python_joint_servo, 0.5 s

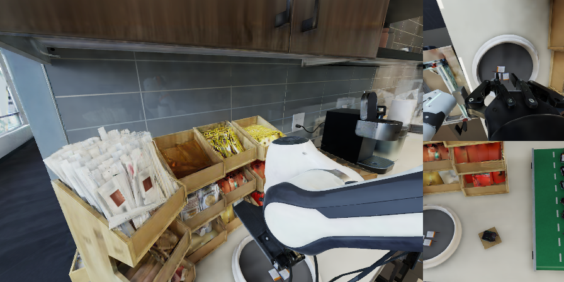R joints -40 -35 69 -150 41 130 98, 367 180 73, 2 -2 -100, 98 -20 2, 39. Camera 167 491 528, 81 -49 -32, -53 -85 -4
arm.servo_j([-0.691, -0.614, 1.202, -2.625, 0.711, 2.262, 1.705])
arm.gripper.move(0.039)

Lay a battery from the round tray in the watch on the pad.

arm.servo_j([-0.691, -0.594, 1.201, -2.607, 0.712, 2.239, 1.728])
